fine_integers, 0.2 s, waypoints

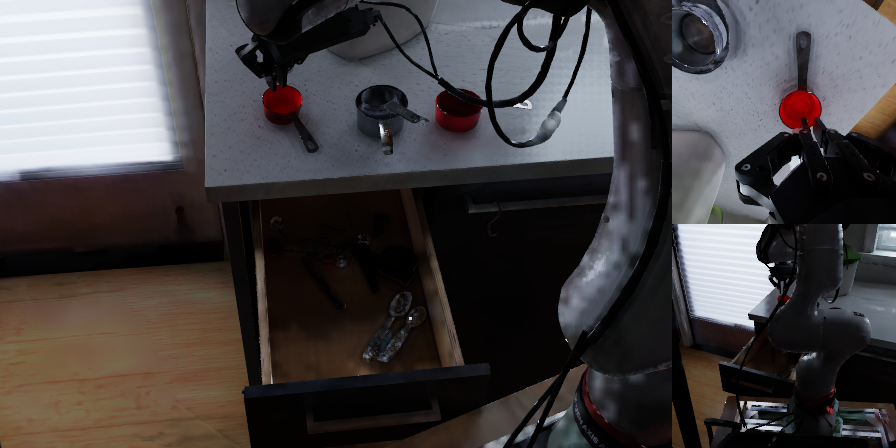R 679 153 77, 19 3 -98, -15 99 0, 14. Camera -284 467 829, 63 -27 -73, -40 -92 0
67855,15294,7659,-2145,29381,234,1390

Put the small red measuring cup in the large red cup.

68043,15297,7662,-2137,29383,238,1353
